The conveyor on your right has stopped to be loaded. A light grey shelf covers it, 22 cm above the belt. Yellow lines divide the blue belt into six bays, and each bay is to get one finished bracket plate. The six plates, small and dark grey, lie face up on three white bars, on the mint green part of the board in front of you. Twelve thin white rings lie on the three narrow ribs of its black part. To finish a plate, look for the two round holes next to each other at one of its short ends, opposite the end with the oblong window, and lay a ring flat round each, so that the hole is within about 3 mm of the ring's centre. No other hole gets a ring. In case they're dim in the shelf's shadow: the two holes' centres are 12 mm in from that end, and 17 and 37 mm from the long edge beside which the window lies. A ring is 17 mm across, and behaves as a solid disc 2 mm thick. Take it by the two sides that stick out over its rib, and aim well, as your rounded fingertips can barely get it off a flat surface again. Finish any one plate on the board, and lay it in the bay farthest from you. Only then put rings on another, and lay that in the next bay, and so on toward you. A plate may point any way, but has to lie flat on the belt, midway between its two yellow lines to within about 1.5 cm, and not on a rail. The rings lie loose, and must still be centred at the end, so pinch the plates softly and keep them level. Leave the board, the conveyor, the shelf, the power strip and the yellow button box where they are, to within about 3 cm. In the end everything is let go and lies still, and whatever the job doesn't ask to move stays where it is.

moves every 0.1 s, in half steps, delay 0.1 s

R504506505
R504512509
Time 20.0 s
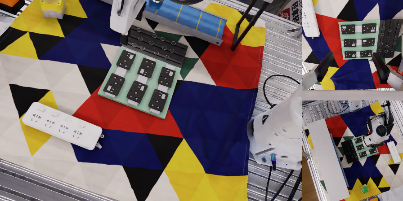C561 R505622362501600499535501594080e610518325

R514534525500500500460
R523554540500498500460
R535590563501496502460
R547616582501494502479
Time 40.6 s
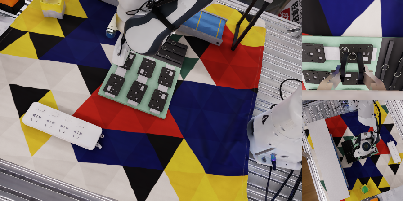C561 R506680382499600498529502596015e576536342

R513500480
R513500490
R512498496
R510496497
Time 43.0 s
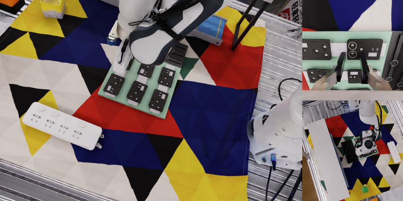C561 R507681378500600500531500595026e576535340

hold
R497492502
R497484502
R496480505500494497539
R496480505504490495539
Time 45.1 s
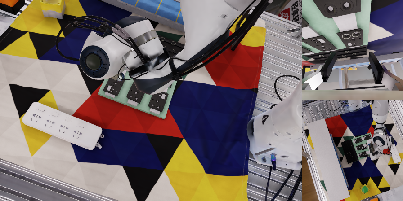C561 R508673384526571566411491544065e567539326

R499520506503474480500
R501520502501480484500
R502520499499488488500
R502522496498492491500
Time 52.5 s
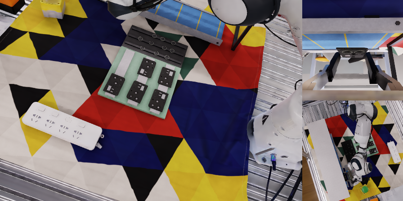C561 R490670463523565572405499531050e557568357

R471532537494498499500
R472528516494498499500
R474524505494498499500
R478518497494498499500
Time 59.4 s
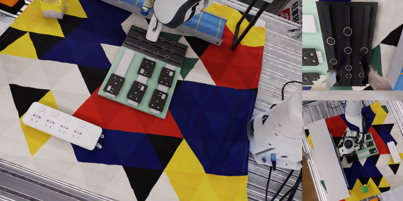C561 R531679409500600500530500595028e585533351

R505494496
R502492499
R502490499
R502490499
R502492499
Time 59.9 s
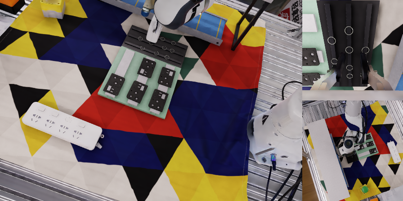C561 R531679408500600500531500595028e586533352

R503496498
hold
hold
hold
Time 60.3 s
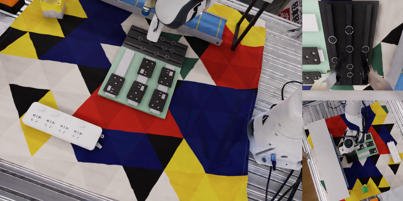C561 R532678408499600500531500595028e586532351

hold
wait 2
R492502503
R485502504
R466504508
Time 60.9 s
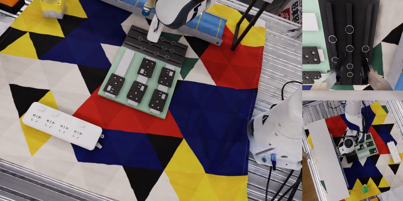C561 R532678408500600500530500595028e586532351

R446506511
R432514516
R423524518
R436540518
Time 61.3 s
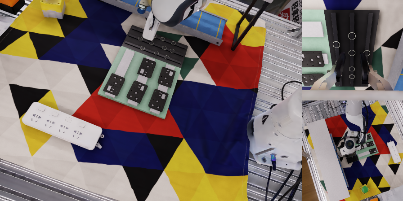C561 R527676408499600500530500595028e585533351

R450550517
R469552516
R478548514
R482536513
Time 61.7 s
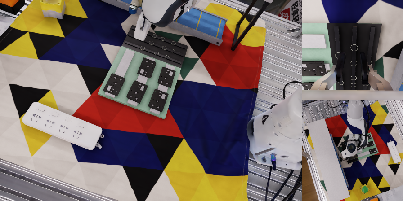C561 R521679409500600500530500595028e582536352

R484528512
R484522512
R484520512
R484520512
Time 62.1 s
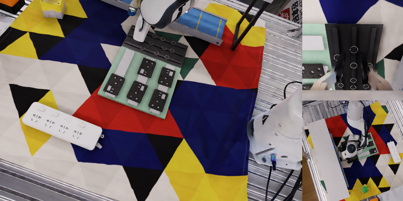C561 R521681409500600499530501595028e580537353

R486522511
R486524511
R489522508
R494516505
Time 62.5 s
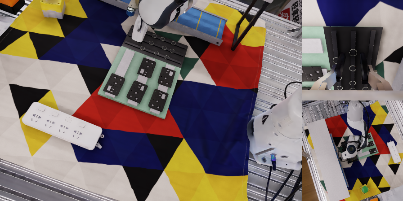C561 R520682410500600500530500595028e579538354

R497508502
hold
hold
R498496501
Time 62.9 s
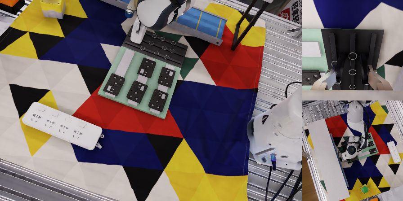C561 R519684410500600500530500595028e578540355

hold
hold
R502498499500502500484
R503498500500502500484
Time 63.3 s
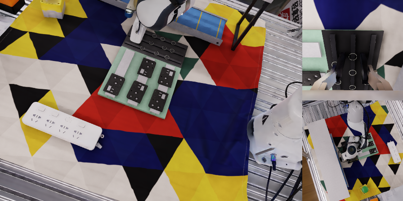C561 R519684410500600500530500595024e578540355

R503498500500500500492
hold
hold
hold
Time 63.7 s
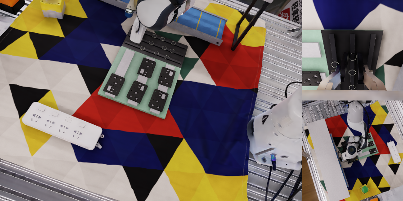C561 R519684410500600500530500595015e578540355

R502490499
R500482497
R500474497500500500495
R500464497498500501505
R502462496
R504462495
R507468492
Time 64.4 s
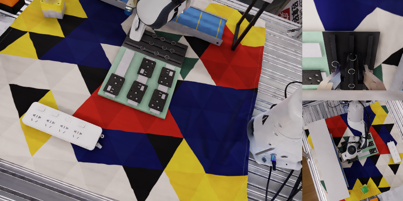C561 R518681411499600501530499595015e578539354

R508474491
R508478484
R506478478
R495478454
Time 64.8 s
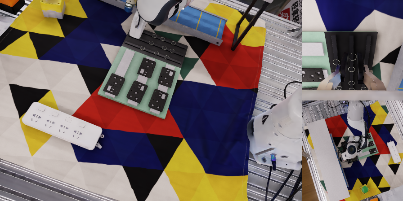C561 R518679411499600501530499595015e579537353

R487478432
R473480398
R463482372
R453486352
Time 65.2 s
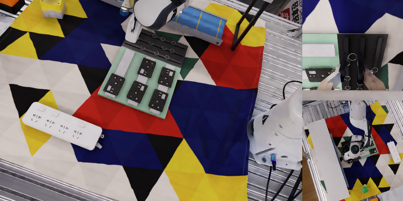C561 R514678403499600500530500595015e579536350

R449488340
R450490347
R454492357
R466496385
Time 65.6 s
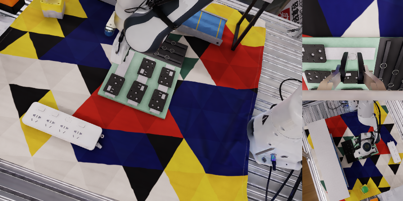C561 R504678381500600499531501595015e576535342

R474498409
R488504444
R496508465
R504512485
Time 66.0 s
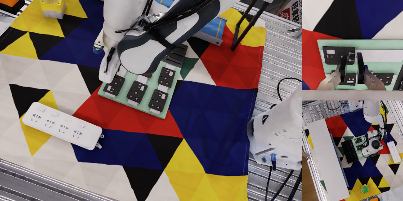C561 R498679366500600499531501595015e574535336

R506516495
R506514498
R504514499
R503512500
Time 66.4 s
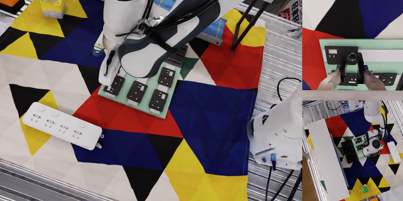C561 R499680365500600499531501595015e574535336

R503510500
R503508500
R503508500
R502508499
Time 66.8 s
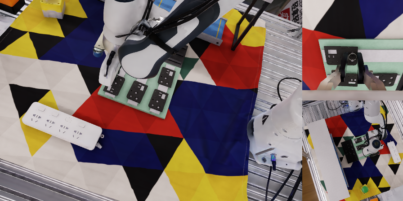C561 R499680365500600500531501595015e573535336

R502506499
hold
hold
hold
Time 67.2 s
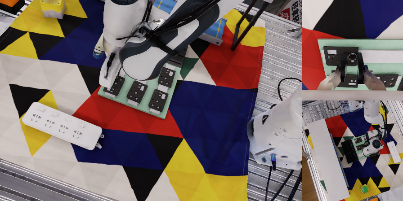C561 R499681365500600500530500595015e573536337

hold
hold
R499498498500500500514
R500498500500500500512
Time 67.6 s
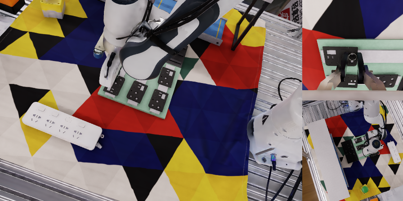C561 R499681365500600500531500595017e573536337

R500498500500500500507
hold
hold
hold
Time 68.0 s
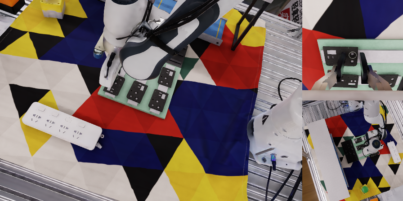C561 R499681365500600500530500595026e573536337

R501488502
R501478502
R517470512
R532462523
R564464545
R592468558
R607476565
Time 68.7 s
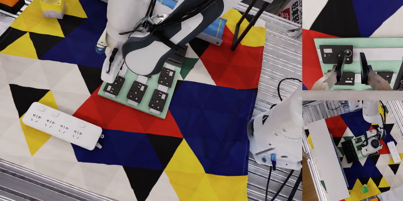C561 R501679369499600500532500595026e576534338

R608484564
R586490548
R567492532
R543494517
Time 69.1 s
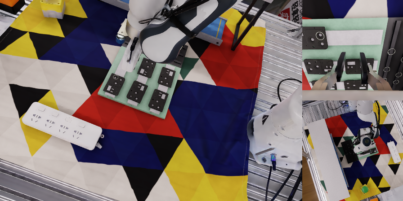C561 R515679378500600500533500594026e581531341

R530492510
R518490504
R514488502
R511486502
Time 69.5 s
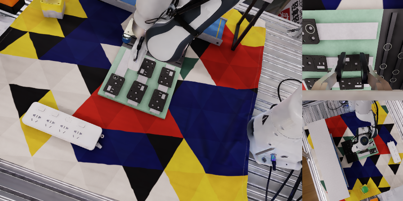C561 R518679380501600500532500595026e582531342

R511486502
R511486502
R511486502
R511486502
R507488500
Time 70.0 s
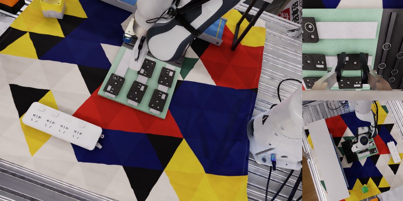C561 R519679380500600500531500595026e583530342

R503492498
R499498496
R498502494
R496504495
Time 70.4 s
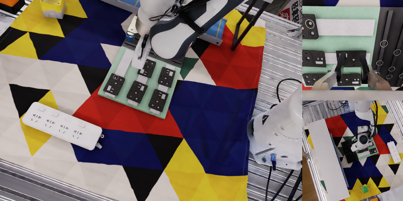C561 R520677381500600500530500595026e585529341

R495504496
R496504498
R497504500
R498504501
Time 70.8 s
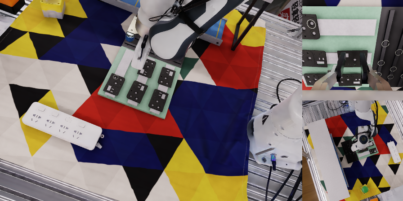C561 R520677380499600500530500595026e584529341

R500504503
R500504503
R498504501
R498504501
R498504501
R498504501
R499504508
R499504516
R501506534
R500508553
R501510574
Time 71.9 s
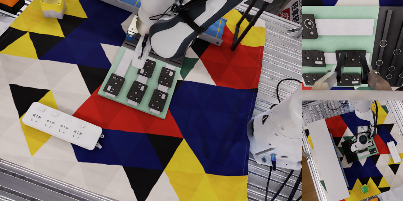C561 R521677382500600500530500595026e584529341

R502514592
R502518592
R501524584
R499528561
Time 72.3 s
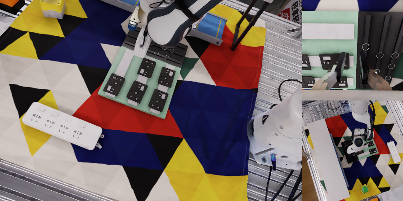C561 R522678393500600500530500595026e583531345

R496530541
R493528520
R491524512
R492518509
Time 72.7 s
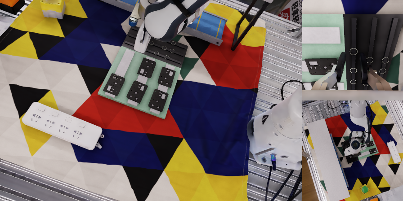C561 R522681399501600500530500595026e581534349

R492510506
R492506506
R492504506
R492506506
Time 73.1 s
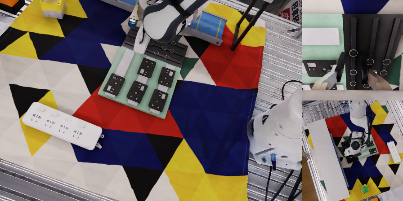C561 R522682399501600500530500595026e580535349

R492506506
R492508506
R494510505
R497508502
R498506501
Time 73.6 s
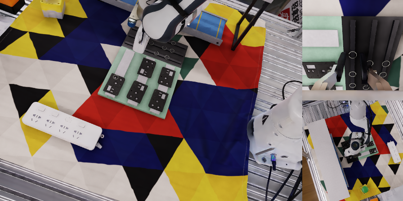C561 R522683400500600500530500595026e580536350

hold
hold
R497500500500500500485
R497500500500500500485
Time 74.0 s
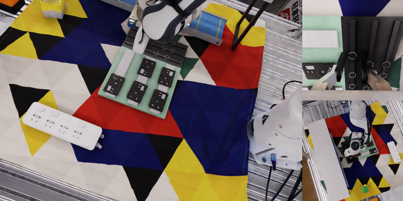C561 R522684400500600500530500595023e579536350

R498500501500500500492
hold
hold
hold
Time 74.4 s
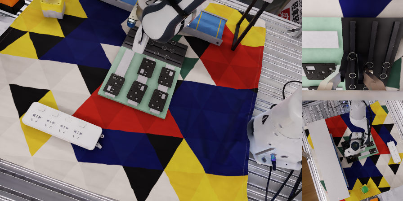C561 R521684400500600500530500595015e579536351

R502494499
R502486499
R502478499500500500495
R502470499500500500505
R496462485
R494456472
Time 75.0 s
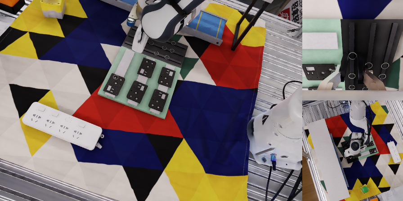C561 R521683400499600500531500595015e579536350

R483456440
R472458413
R460466377
R455472354
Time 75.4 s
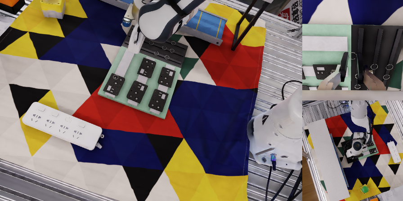C561 R516680395498600499529501596015e579535348

R457476350
R461480356
R473482385
R482486410505502496500
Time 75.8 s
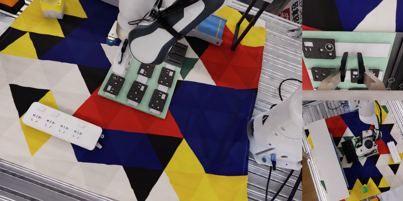C561 R505680373499600498529503596015e577534341

R498490444505502496500
R506498468505502496500
R514502485505502496500
R516506495505504496500
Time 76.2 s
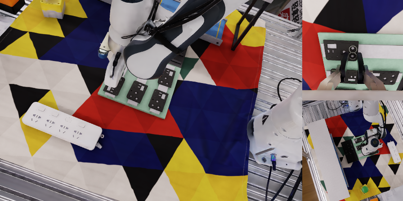C561 R502680364499600497529503596015e575534337

R515504496506504498500
R513504498506502498500
R512502499506502498500
R512500499506502498500
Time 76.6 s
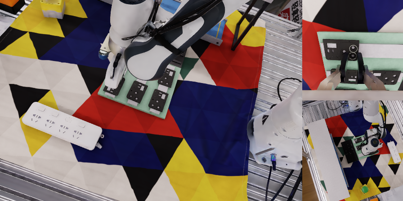C561 R502681363499600497530503595015e575534337

R512498499506502498500
R510498500506502498500
R509498498
R509496498
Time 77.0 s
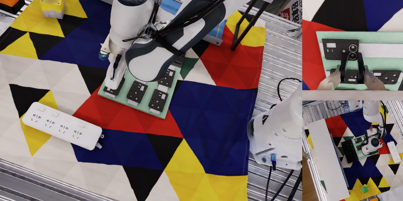C561 R503681363500600498530502595015e575534337

R506496501
R504494502
R502492503
R501492502
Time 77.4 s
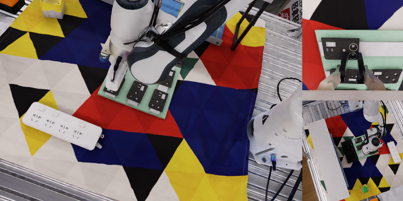C561 R504682363500600500531500595015e575534336

R501492502
R502492499
R502494499
R503496498
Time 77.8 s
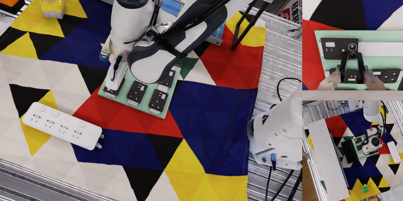C561 R503681364500600500531500595015e575534336

R503498498
hold
hold
hold
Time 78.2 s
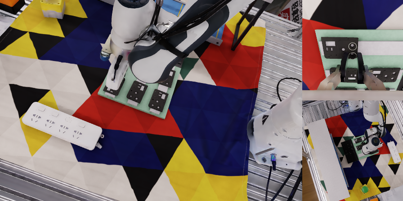C561 R504681363500600500531500595015e575534336

hold
R500500500500500500514
R500500500500500500512
R500500500500500500507
hold
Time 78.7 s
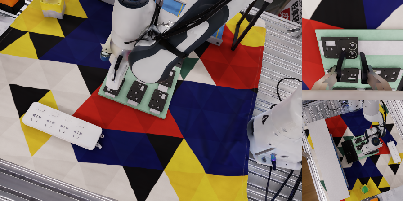C561 R504681363500600500531500595026e575534336

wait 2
R499490498
R498482497
R495478494500496497540
R494478492502494496540
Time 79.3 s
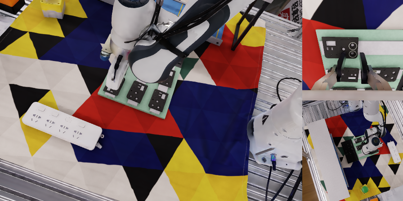C561 R504680363500600500530500595033e576533336

R493482490504482489526
R491488492510472483507
R489492496514454472500
R483496498517442467500
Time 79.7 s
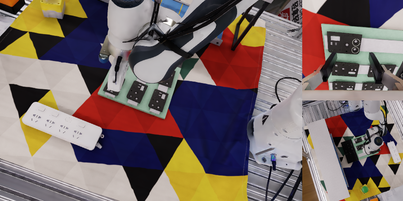C561 R504677361506600503520496598065e577532334

R480498500520428460500
R476504501521418454500
R474514502523412450500
R472522503523408448500
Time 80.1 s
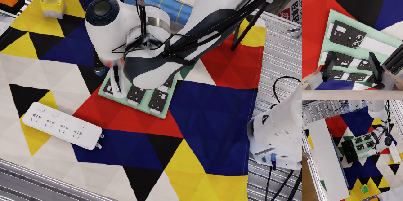C561 R505673360522596520483484597065e575533330

R471528502522408446500
R471530502522408443500
R471528502522410446500
R471526502520414447500
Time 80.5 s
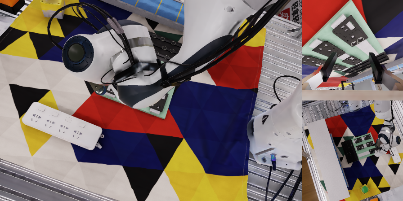C561 R504672360530584545438481576065e570536324

R474524499517424452500
R476522498515436456500
R479522498509450466500
R482522499507462472500
